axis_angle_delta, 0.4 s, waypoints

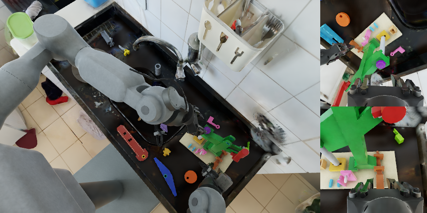R 492 -291 223, 52 6 -86, 10 -100 -1, 33. L 526 -139 402, 42 -39 -82, 60 80 -8, 45. Camera 293 -157 1080, 23 25 -94, 73 -68 0

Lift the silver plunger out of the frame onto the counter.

right gripper: 3.4
left position: 0.3 -1.2 0.1; rotation: 0.72 -0.70 0.01 4.5; gripper: 4.5
